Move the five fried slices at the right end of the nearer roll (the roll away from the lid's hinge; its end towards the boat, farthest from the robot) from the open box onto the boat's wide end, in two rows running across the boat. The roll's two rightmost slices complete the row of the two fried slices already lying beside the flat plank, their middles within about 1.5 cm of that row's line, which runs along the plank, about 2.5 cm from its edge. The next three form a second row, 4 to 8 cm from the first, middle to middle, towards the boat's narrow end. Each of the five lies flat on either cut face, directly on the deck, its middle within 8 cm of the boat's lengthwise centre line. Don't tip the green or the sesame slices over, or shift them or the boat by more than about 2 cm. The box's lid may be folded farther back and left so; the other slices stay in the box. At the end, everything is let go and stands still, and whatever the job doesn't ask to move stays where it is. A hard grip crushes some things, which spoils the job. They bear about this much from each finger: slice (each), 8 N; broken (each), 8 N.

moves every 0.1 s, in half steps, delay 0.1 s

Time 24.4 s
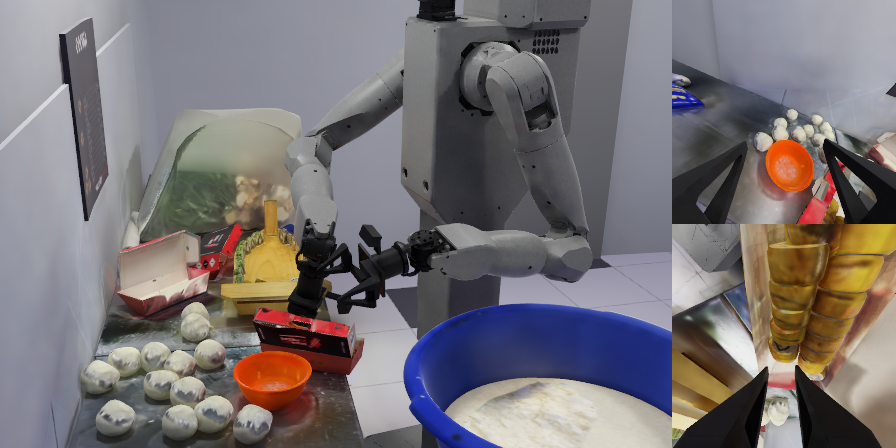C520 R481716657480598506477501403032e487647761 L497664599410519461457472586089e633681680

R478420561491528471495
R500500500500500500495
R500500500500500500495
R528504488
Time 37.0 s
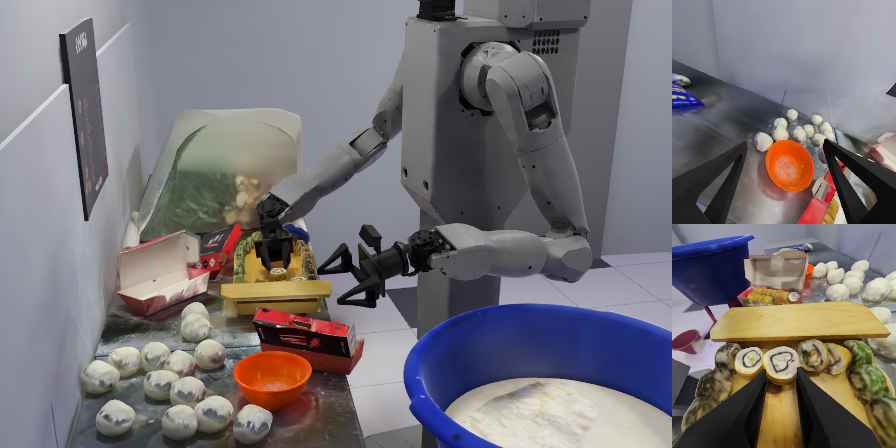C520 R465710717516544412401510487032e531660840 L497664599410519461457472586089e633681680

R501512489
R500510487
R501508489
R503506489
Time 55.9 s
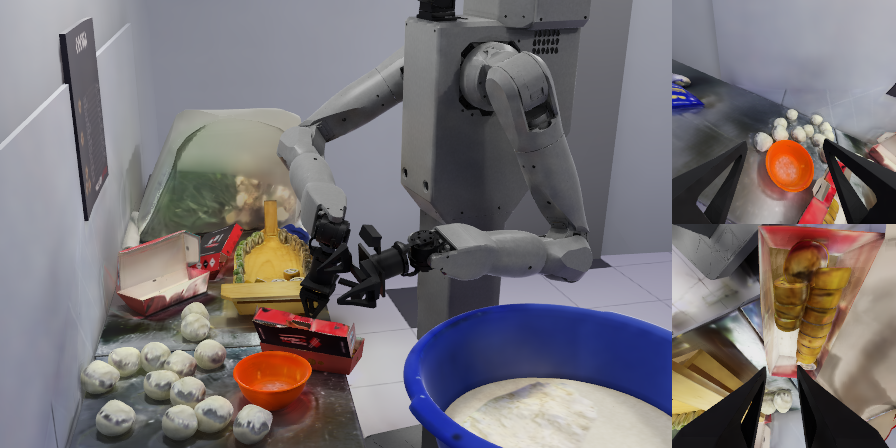C520 R489711654477597505474499403037e483641758 L497664599410519461457472586089e633681680

R521534494
R509528495
R500512494
R501502496e510510499
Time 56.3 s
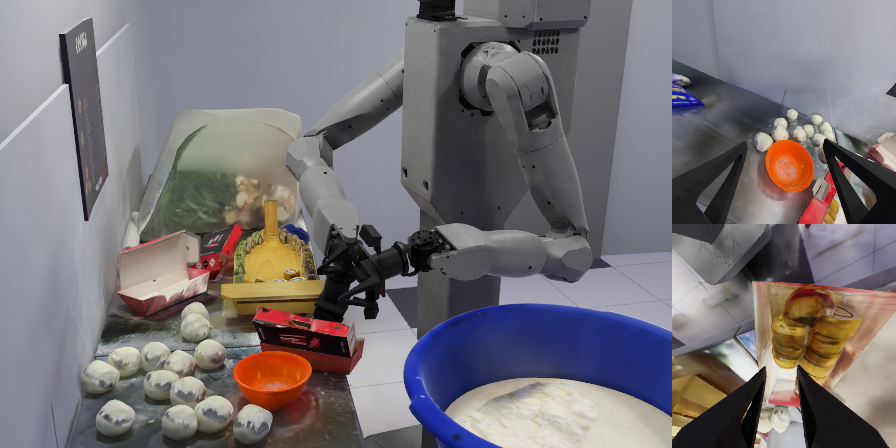C520 R496720653479597506476501403037e488646754 L497664599410519461457472586089e633681680

Re507508502
R497498497
hold
hold
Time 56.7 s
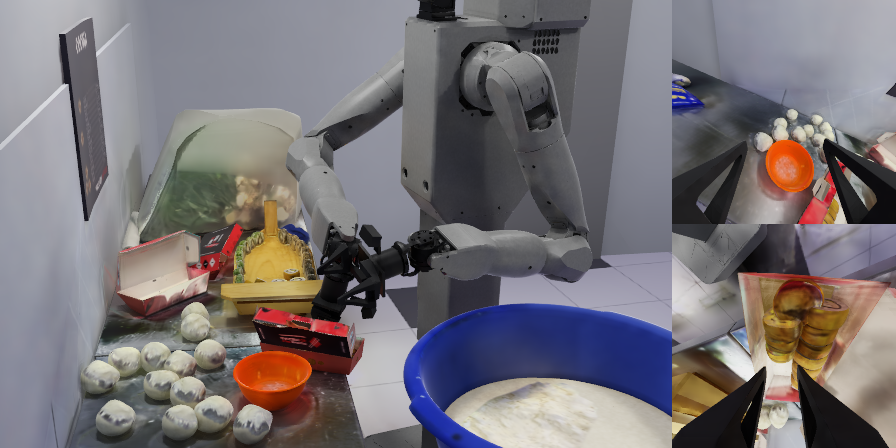C520 R494718651477597505475499403037e488647754 L497664599410519461457472586089e633681680

hold
R501506502
R499512502
R499520504
R497524505
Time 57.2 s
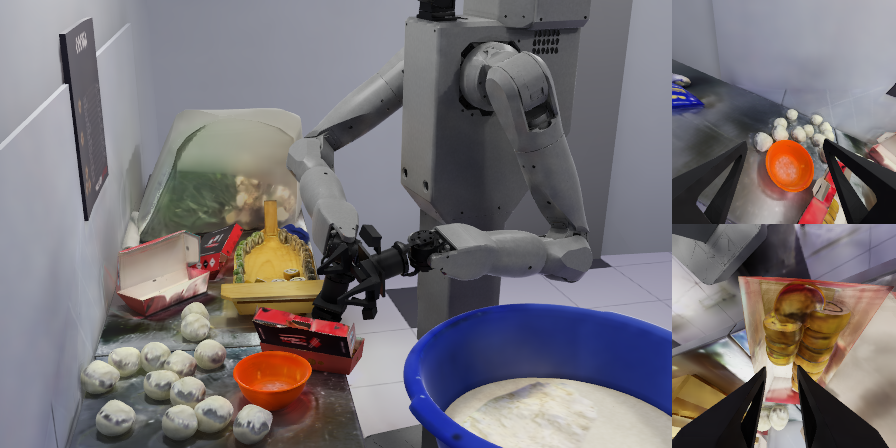C520 R495719652478597505475499403037e489647754 L497664599410519461457472586089e633681680

R497520505e516520506
R499516502e518522505
R503518503
R501518502
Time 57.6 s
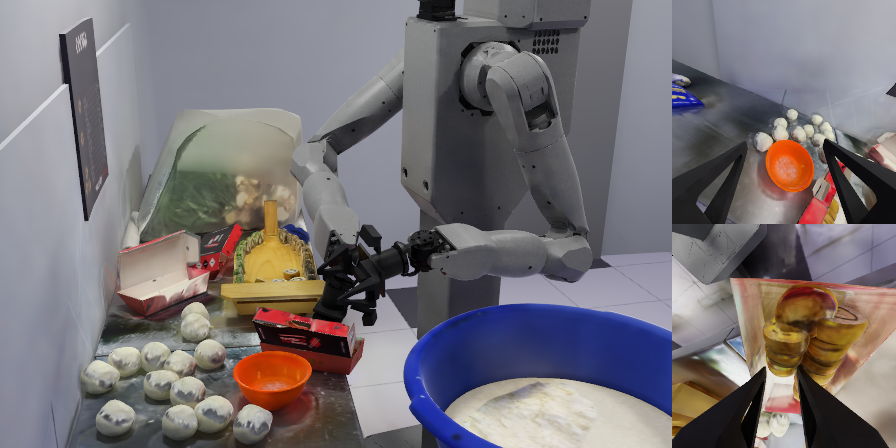C520 R495724652477597504475498403037e491650755 L497664599410519461457472586089e633681680

R499510502
R498510501
R500510500
R501510502e513514502
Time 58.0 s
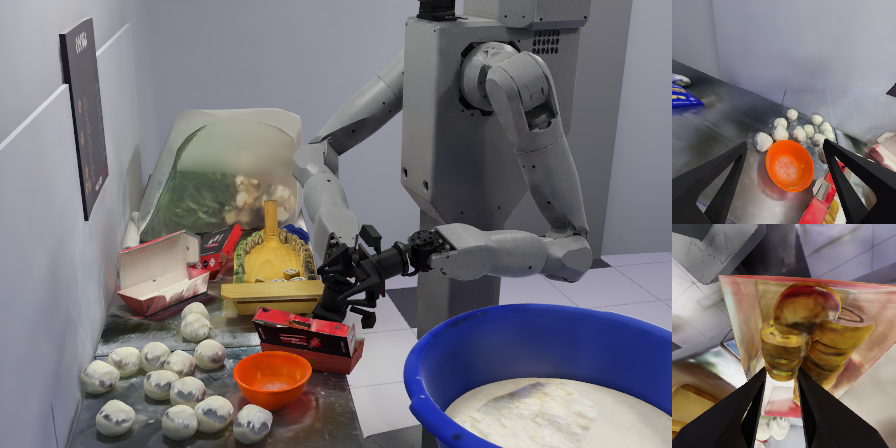C520 R494725652477597504475498403037e492651755 L497664599410519461457472586089e633681680

R501506502e511512503
R503508503
R501504504
hold
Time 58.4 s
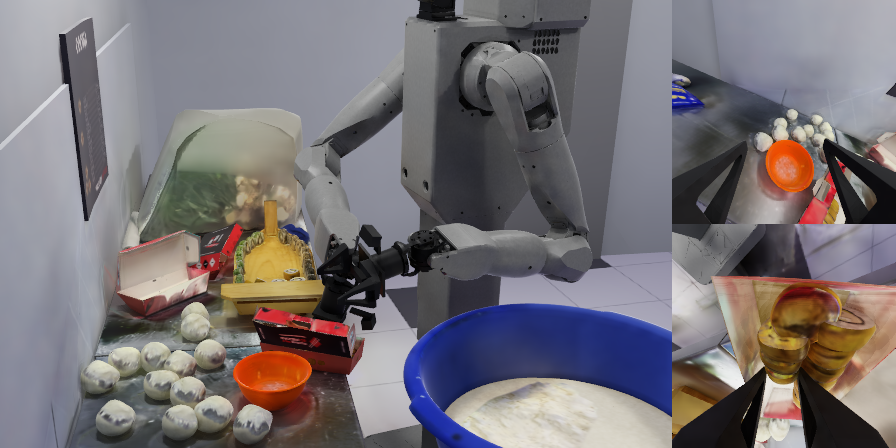C520 R494725652477597504475498403037e494653755 L497664599410519461457472586089e633681680

hold
hold
R501502502502500499495
R501502502502500499495
R500500500500500500495
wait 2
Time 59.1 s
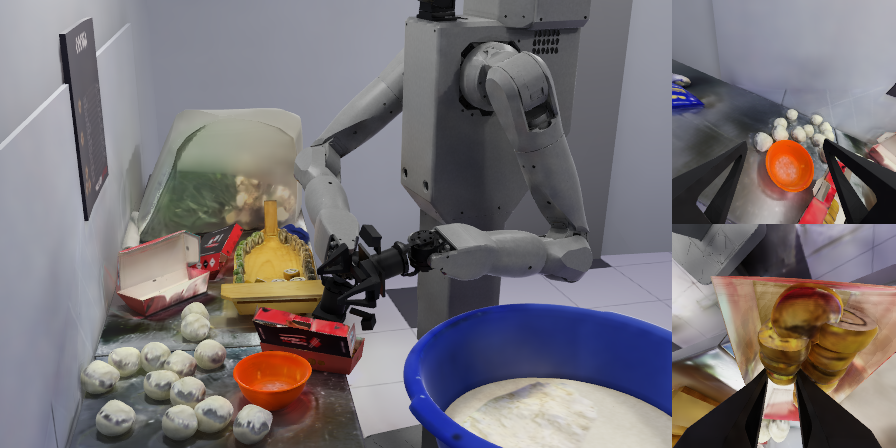C520 R494726652477597505475499403031e494653755 L497664599410519461457472586089e633681680

hold
R500500500500500500495
R500500500500500500495
R500500500500500500495
R500500500500500500509
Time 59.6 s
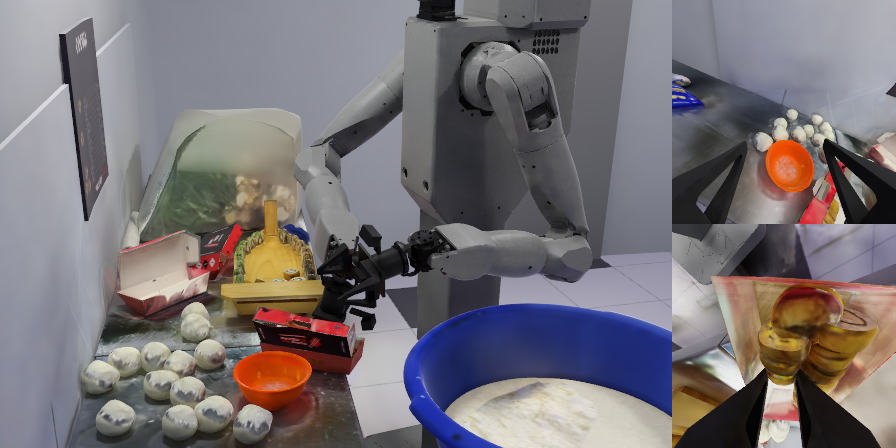C520 R494726652477597505475499403031e494653755 L497664599410519461457472586089e633681680

hold
R491496497
R481494491
R475488493
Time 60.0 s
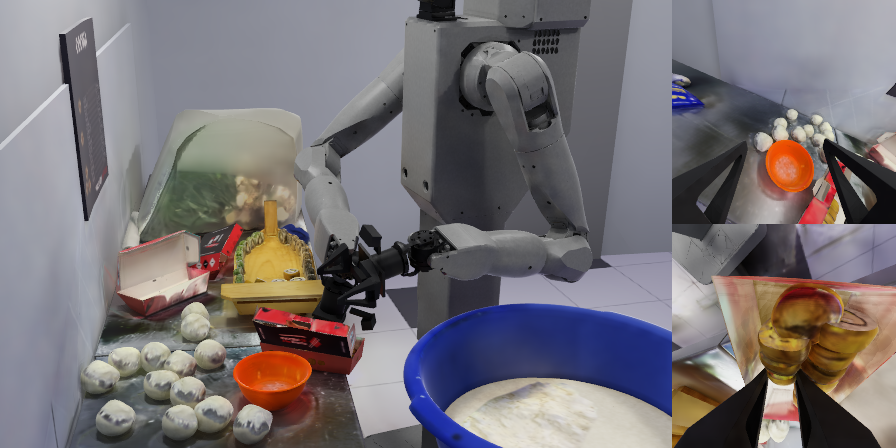C520 R494726652478597505475499403031e493653755 L497664599410519461457472586089e633681680

R474486495
R479478500
R479468500
R485444500
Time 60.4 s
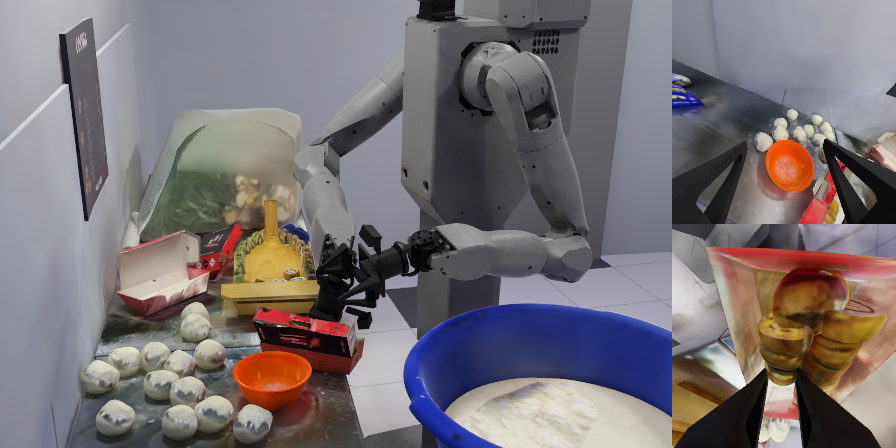C520 R492725653478597506475501403031e492652756 L497664599410519461457472586089e633681680

R491422498
R486410517495508491500
R477408536493516483500
R467422570490528474500
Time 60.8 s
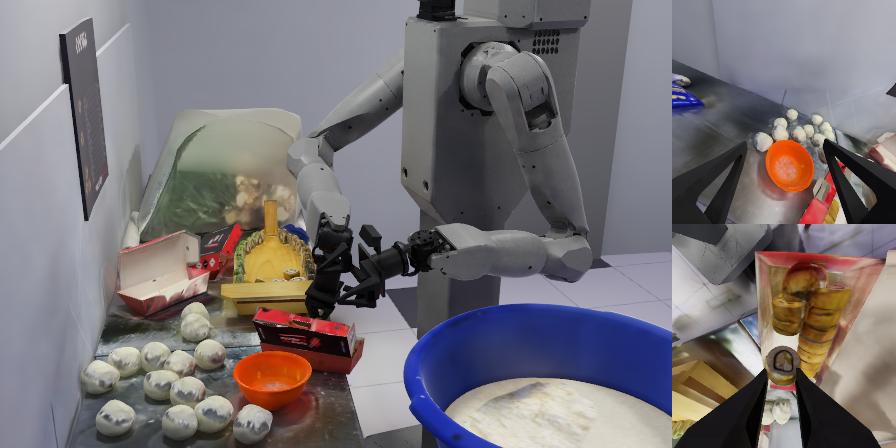C520 R491711655483598506473501404031e488648760 L497664599410519461457472586089e633681680

R465438592488534468500e462474616
R462452603484540461500e472480636
R460458610483544457500e490490647
R459462608476548455500e516508658
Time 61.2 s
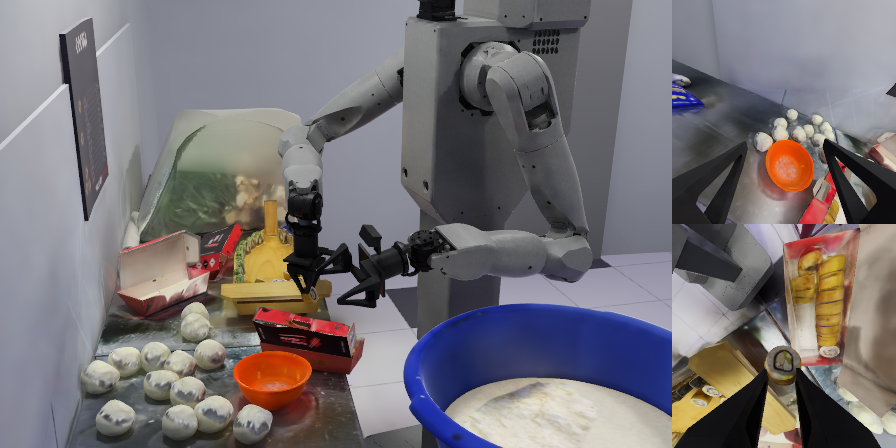C520 R485699670505600500454502411031e482644778 L497664599410519461457472586089e633681680

R458470611472552454500e537516664
R459484615469554453500e557526669
R463496613468552455500e571530660
R472502588478540467500e561524620
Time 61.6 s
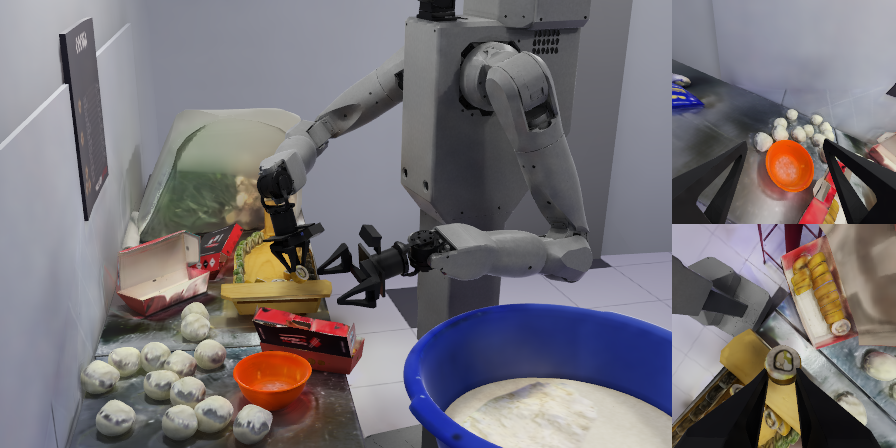C520 R479693684527594479433503426031e487646801 L497664599410519461457472586089e633681680

R477508578477536471500e564522604
R487510554482524482500
R492510548483522484500
R500506534485516486500
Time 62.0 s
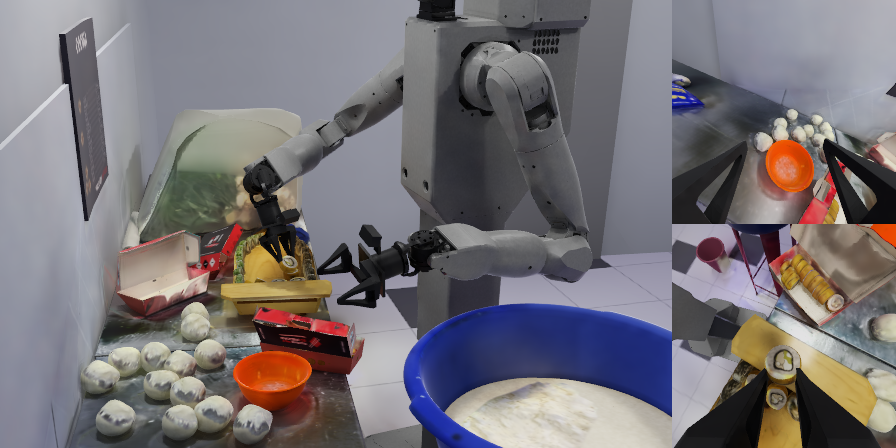C520 R473693698535584458418506443031e497650820 L497664599410519461457472586089e633681680

R487500539481522485500
R483506541484520488500
R481506547480524487500
R484508544484522488500
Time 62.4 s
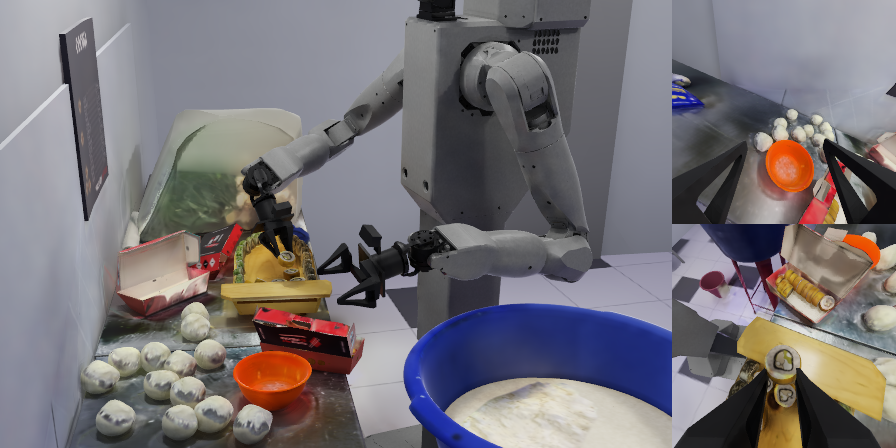C520 R470692704536574442412506453031e506651829 L497664599410519461457472586089e633681680

R491516553481522485500
R485514548483520491500
R481514554480522489500
R483514549483520491500
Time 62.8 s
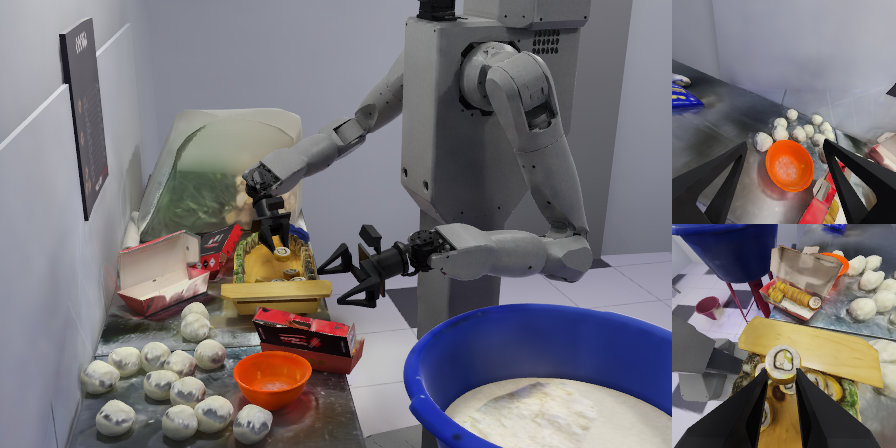C520 R468693712532561428407507464031e515652839 L497664599410519461457472586089e633681680

R475522557481524491500
R484524544488516493500
R483532555485518492500
R487522539488514495500e538506516
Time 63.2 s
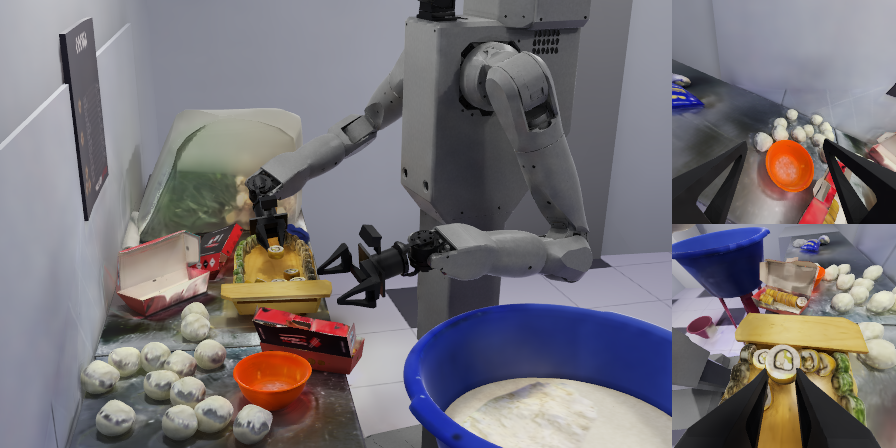C520 R464697722525550417403509476031e523651846 L497664599410519461457472586089e633681680

R486530531491512497500e533514505
R492550523493508498500
R500546513497504497500
R499526502
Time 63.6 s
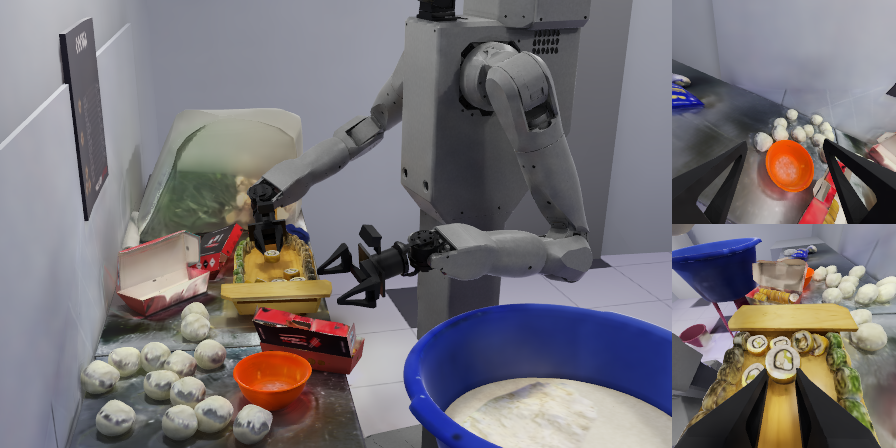C520 R461703729520545413402509482031e528652847 L497664599410519461457472586089e633681680

R498508499
R496498495
R497496497
R495496497
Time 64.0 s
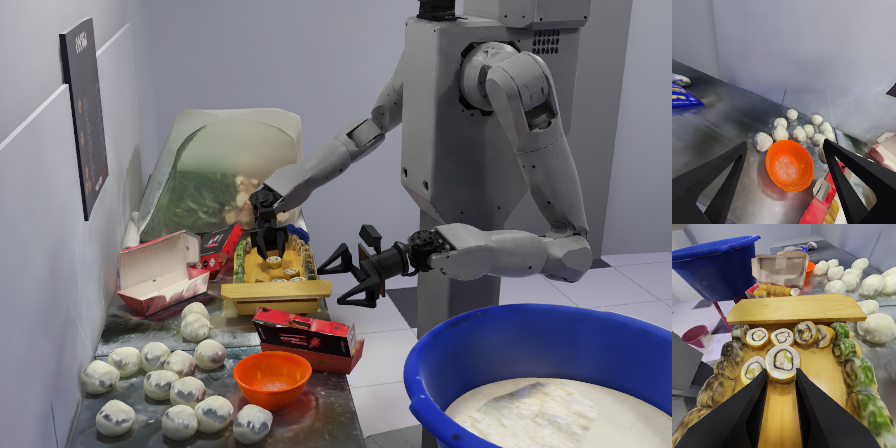C520 R462707730520545413402511483031e529654847 L497664599410519461457472586089e633681680

R495498497
R497498497
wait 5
R500506500
R502512499
R503518497
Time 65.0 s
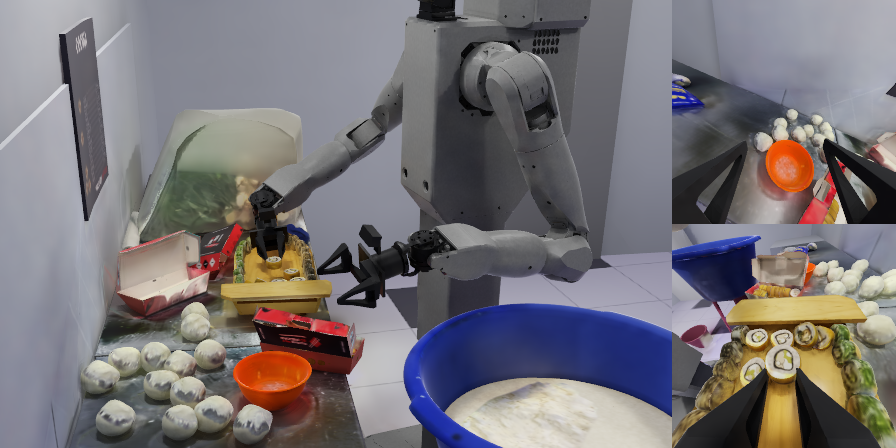C520 R462707729520545413402510482031e529654846 L497664599410519461457472586089e633681680

R503522497
R505520496
R503516495
R501514498
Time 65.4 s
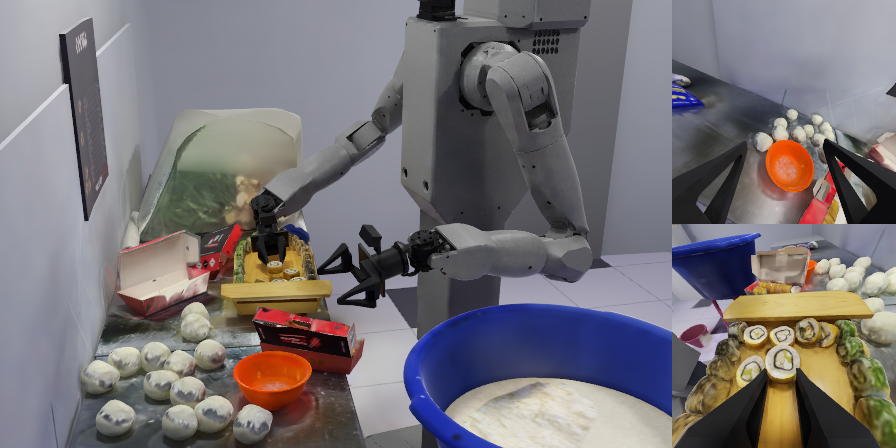C520 R463710728521544413402510482031e530655845 L497664599410519461457472586089e633681680

R500516500
R500512500
R500510500
R502508499
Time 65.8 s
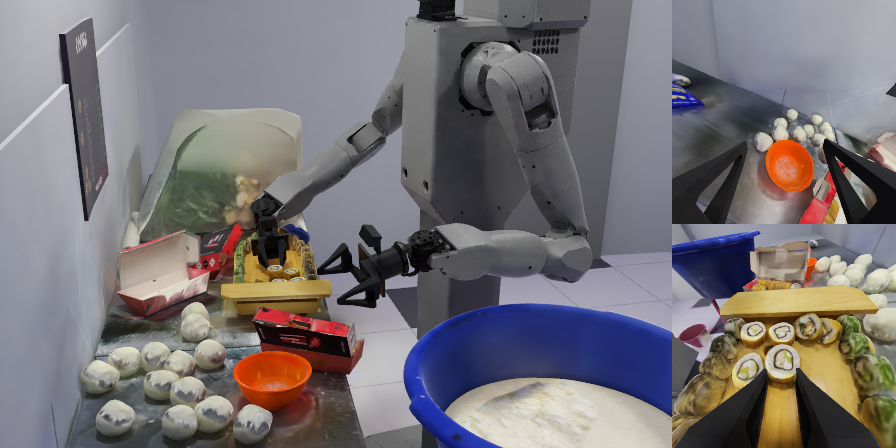C520 R463712728520544413402510482031e530656844 L497664599410519461457472586089e633681680

R500506500500500500514
R500504500500500500514
R500504500500500500508
hold
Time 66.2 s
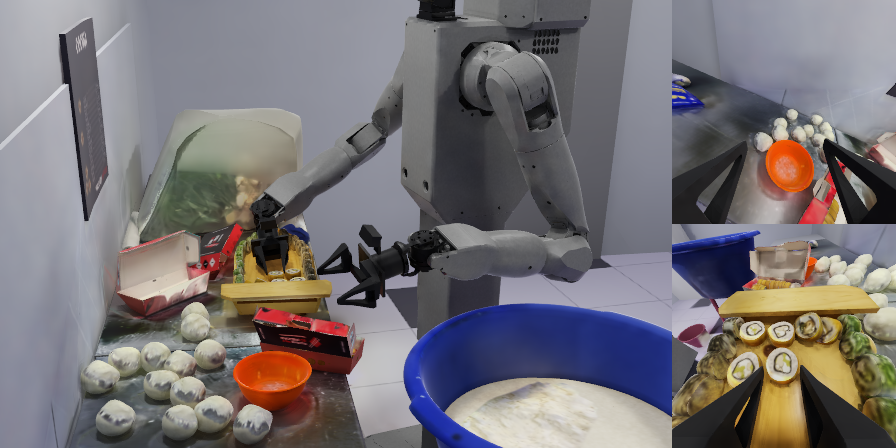C520 R463713728520544413402510482043e530656844 L497664599410519461457472586089e633681680

hold
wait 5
R498494509
R498488515
R496474522
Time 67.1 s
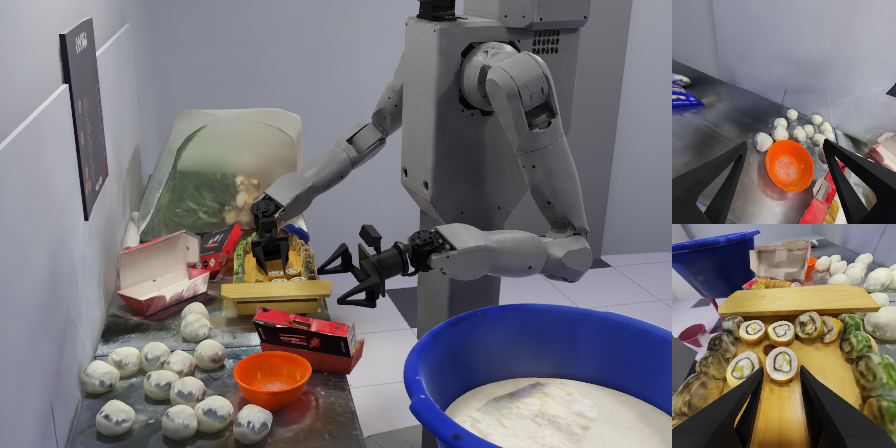C520 R463713729520544413402510482044e530656844 L497664599410519461457472586089e633681680

R495462526
R494446514516484506500
R501446502530470510500
R494454493524476510500
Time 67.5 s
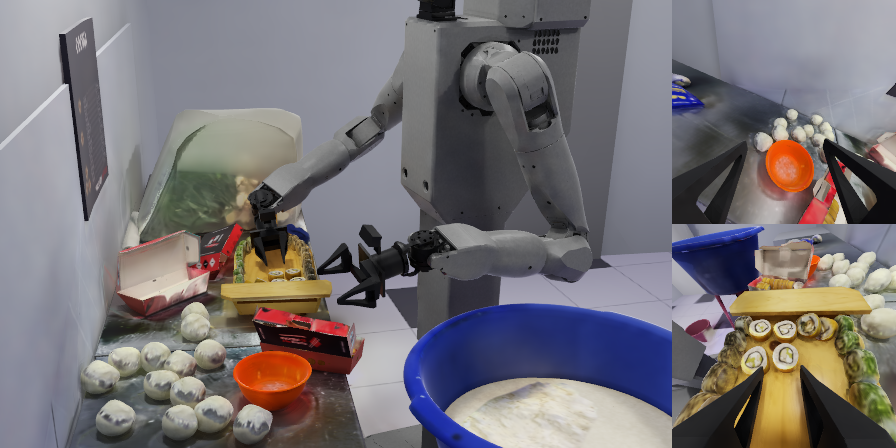C520 R464709733526551418403511477044e527652847 L497664599410519461457472586089e633681680

R487446470517478514500
R497470476516484512500
R511476467520478511500
R512478471515482508500
